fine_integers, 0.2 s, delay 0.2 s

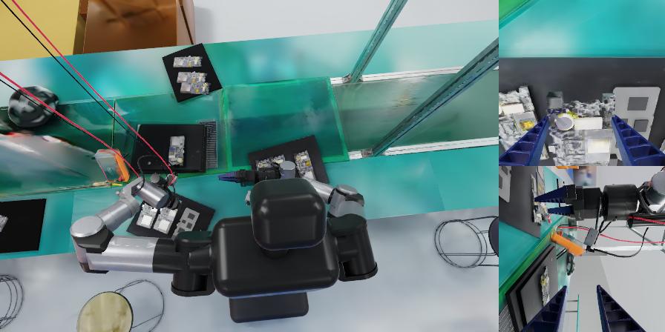R 309 160 172, 0 100 -1, 0 1 100, 35. L 237 397 74, 6 -3 -100, -42 -91 0, 71. Camera 0 55 1288, 30 -2 -95, -9 -100 -1
30938,15995,17238,4,22251,22135,3483,23745,39653,7420,30499,-6770,1022,7072

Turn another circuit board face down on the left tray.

30957,15990,17229,5,22235,22146,3564,26658,36341,10627,30839,-5151,1059,2994
